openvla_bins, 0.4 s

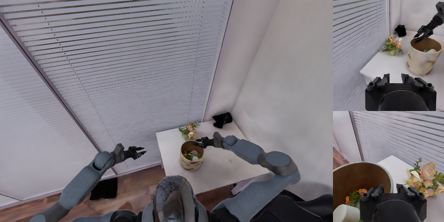R 226 253 1212, -69 15 71, 47 -66 59, 30. L -154 273 1054, 64 1 77, 63 57 -53, 31. Camera 1240, -3 -67 -74

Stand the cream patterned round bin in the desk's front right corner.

128 128 128 128 128 128 0 128 128 128 128 128 128 76
